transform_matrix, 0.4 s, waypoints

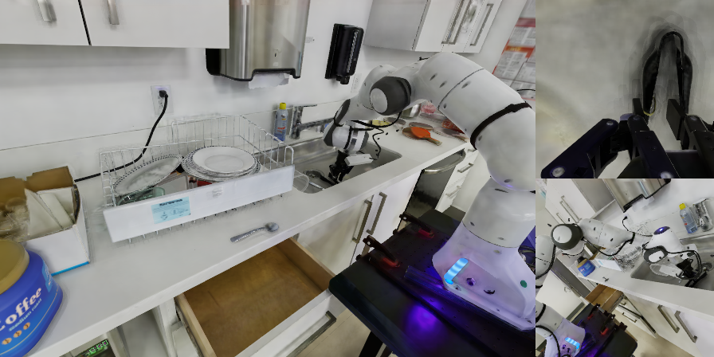R 623 -309 32, 7 -2 -100, 26 97 0, 30. Camera -31 704 675, 66 -55 -50, -61 -79 7
matrix: -0.963 0.261 0.070 0.623 0.260 0.965 -0.020 -0.309 -0.073 -0.001 -0.997 0.032; gripper: 0.030

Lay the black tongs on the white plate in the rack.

matrix: -0.960 0.263 0.097 0.633 0.261 0.965 -0.028 -0.318 -0.101 -0.001 -0.995 0.018
